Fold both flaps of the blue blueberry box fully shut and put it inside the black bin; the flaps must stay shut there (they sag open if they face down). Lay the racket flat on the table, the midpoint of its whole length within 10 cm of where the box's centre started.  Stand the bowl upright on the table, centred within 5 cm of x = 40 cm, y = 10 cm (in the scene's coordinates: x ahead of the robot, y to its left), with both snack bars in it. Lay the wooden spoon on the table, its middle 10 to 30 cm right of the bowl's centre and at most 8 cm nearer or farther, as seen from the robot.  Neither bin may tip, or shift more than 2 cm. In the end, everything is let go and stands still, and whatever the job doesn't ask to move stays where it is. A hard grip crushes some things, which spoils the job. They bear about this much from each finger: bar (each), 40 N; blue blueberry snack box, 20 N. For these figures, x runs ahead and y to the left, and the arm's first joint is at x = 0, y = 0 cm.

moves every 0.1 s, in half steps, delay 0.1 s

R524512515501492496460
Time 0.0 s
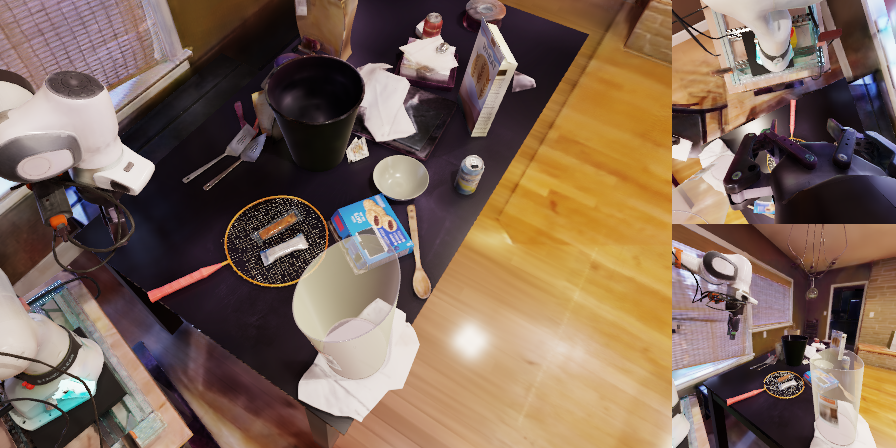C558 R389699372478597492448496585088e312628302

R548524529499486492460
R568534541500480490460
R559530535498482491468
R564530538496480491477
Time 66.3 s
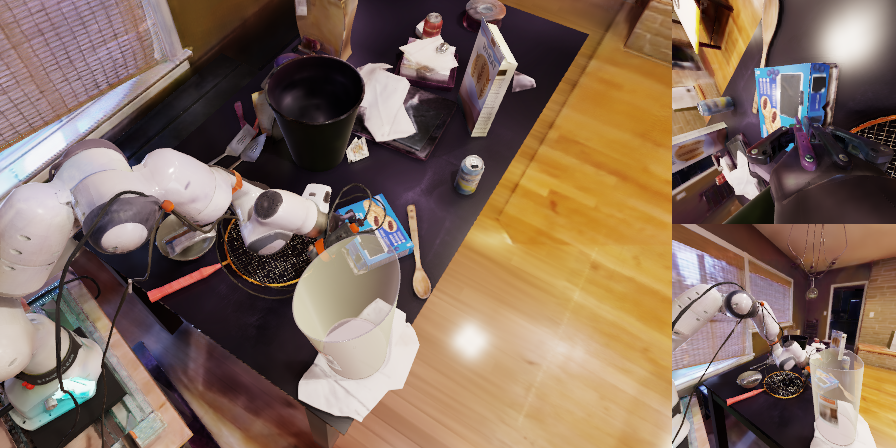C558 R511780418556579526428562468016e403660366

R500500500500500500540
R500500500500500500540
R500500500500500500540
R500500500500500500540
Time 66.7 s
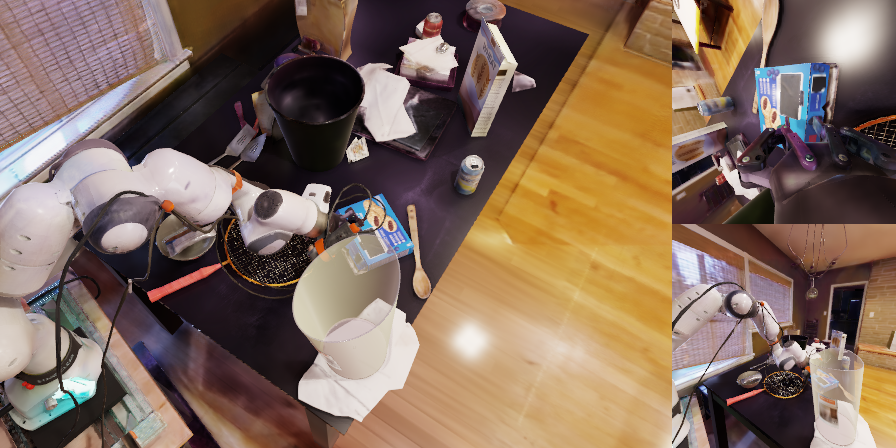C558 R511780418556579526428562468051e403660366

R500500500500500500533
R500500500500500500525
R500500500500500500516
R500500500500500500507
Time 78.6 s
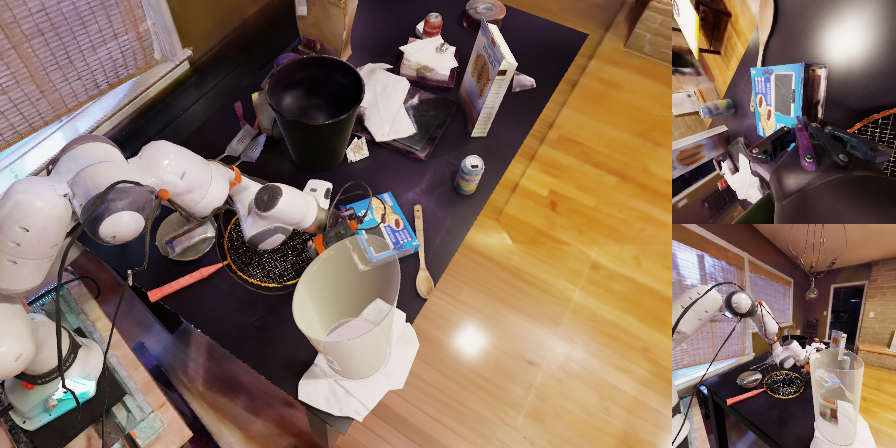C558 R511779420557579523427561471007e401660370

hold
hold
R502504498
hold
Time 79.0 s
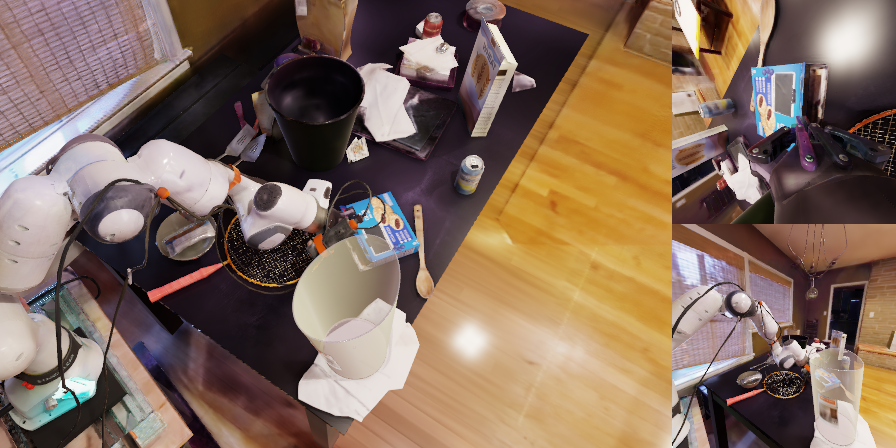C558 R511779420557579523427561470007e400660370

R498496498
R496492499
R496492499
R496492499
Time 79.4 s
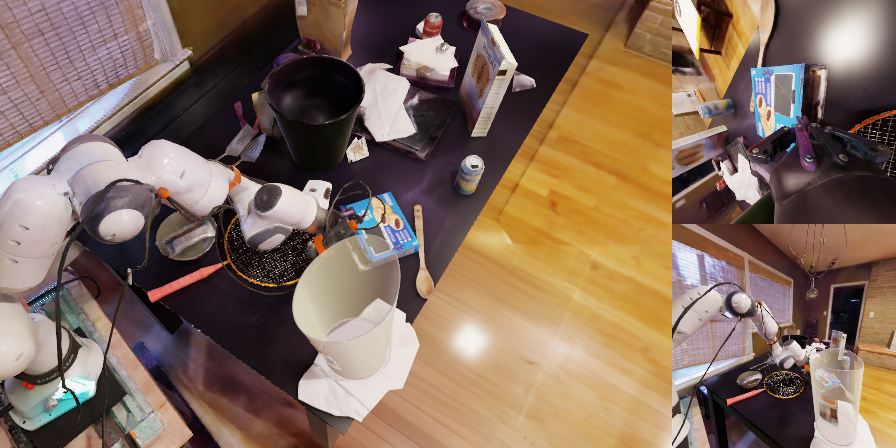C558 R511780420557579523427562470007e400660371

R496494499502502500495
R496494497502502500495
R496494497
R496494497
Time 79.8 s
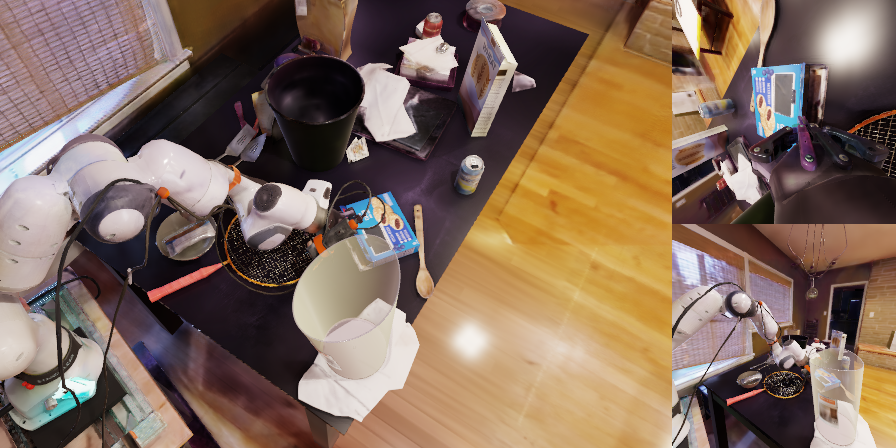C558 R511780420557579523427562470002e400660371

R496494497
R496494497
R494494499
R494494499
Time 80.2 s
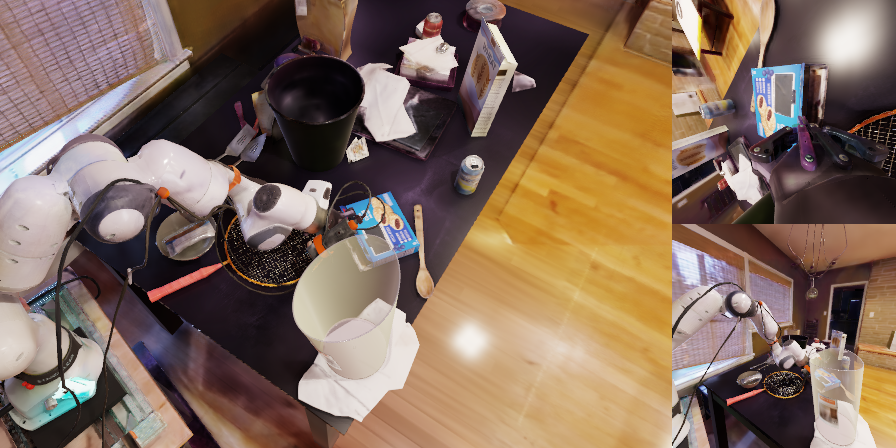C558 R511779419558579523427562471002e400660371

R496494499
R496496501
R498498502
hold
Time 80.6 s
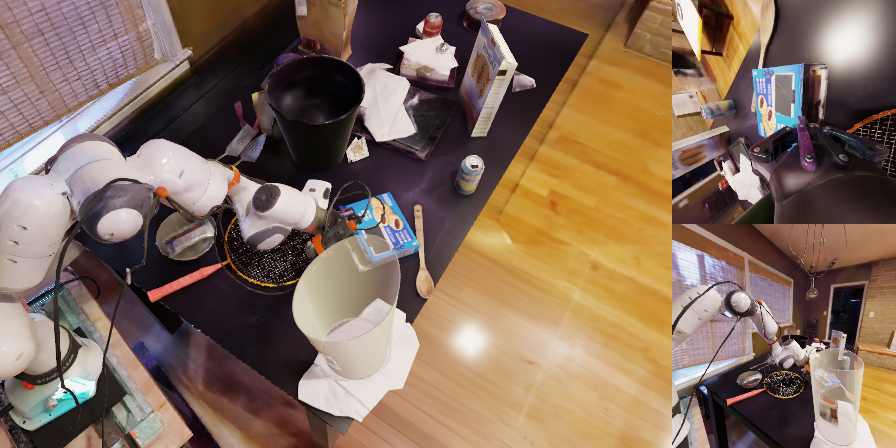C558 R511779419558578523427562471002e400660370

hold
hold
hold
R500502500500500500514
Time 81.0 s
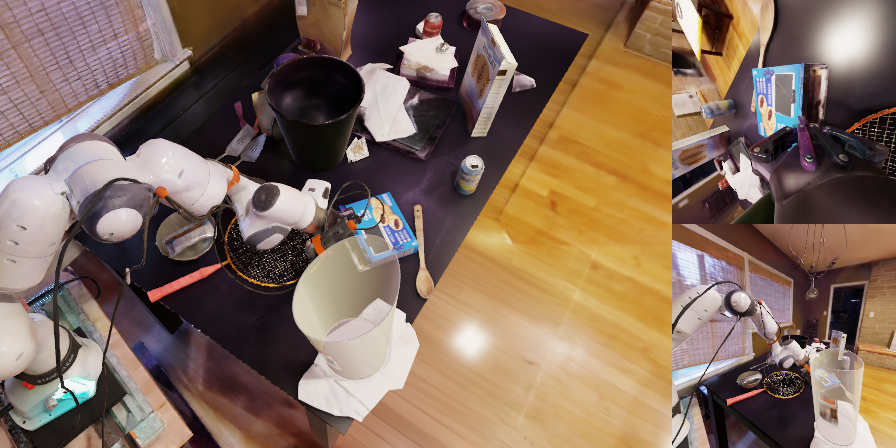C558 R511779419558579523427562471002e400659370

R500500500500500500505
hold
R500500500500500500495
hold
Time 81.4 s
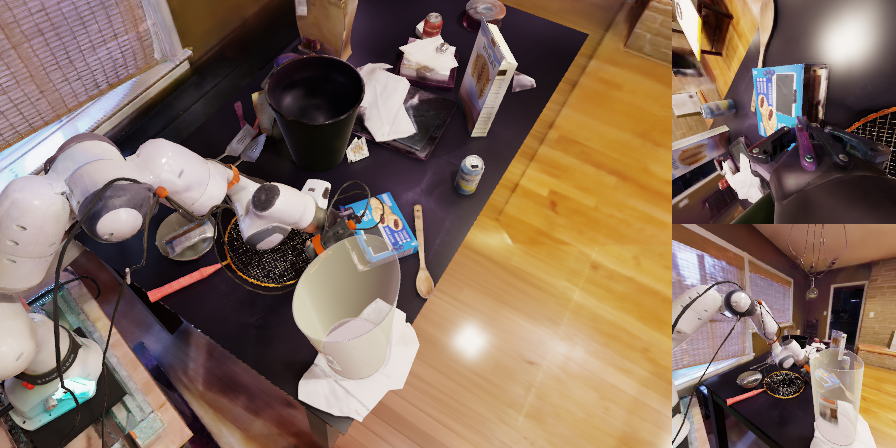C558 R511779419558579523427562471007e400659370

hold
hold
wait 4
R500500500500500500494
R500500500500500500494
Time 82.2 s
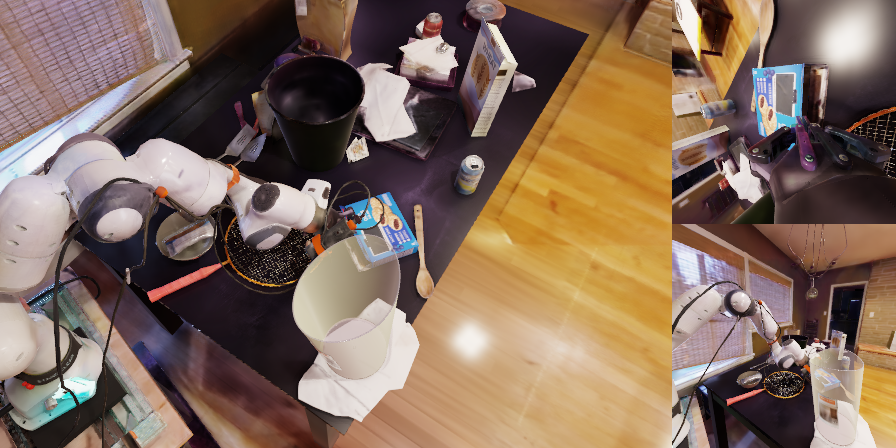C558 R511779419558579523427562471007e400659370

R500500500500500500495
hold
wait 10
R508480501497500506498
R513458505496500511498
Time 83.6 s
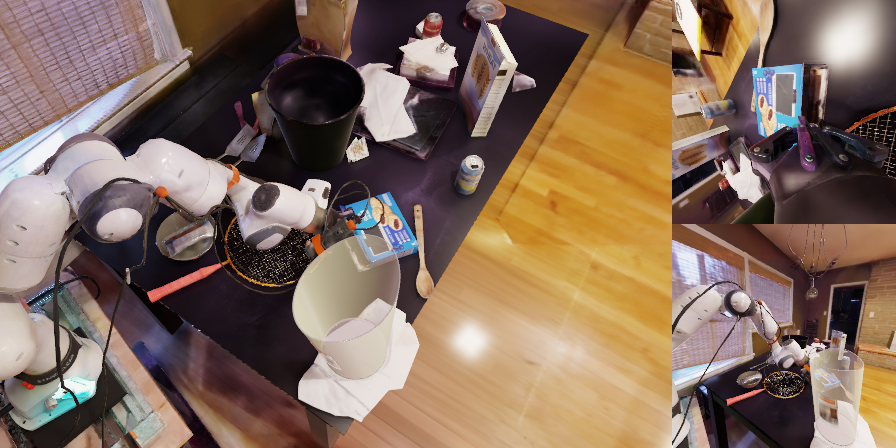C558 R511779419557579523427562471002e400659370

R504438503493500517498
R494424499493498517498
R473426493491500517498
R454436485491500517498
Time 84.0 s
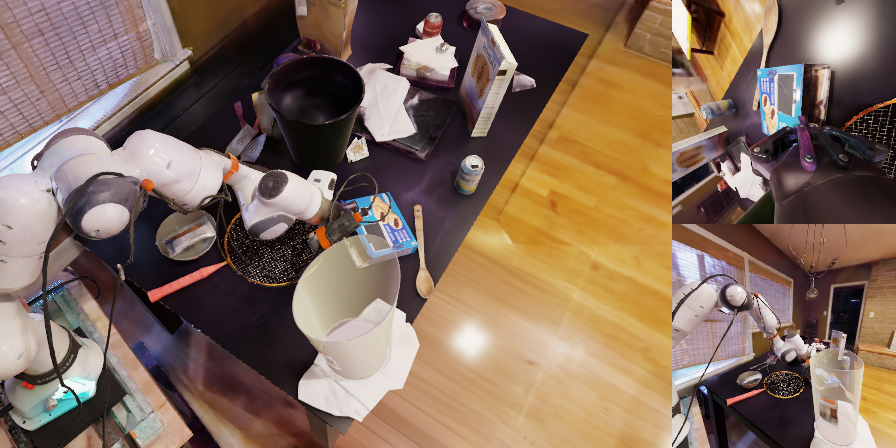C558 R511771420552583521423556470002e396653369

R439448479491500517498
R430456473493502517498
R427456468493502517498
R427454466493502517498
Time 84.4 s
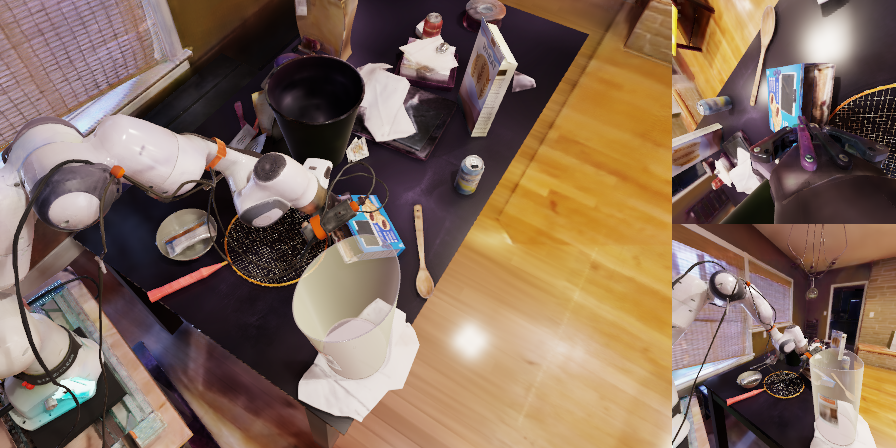C558 R504763419545587519419549467002e389645367

R449448476490502521498
R474442485487504524498
R505452495488504520498
R532462504489504514498
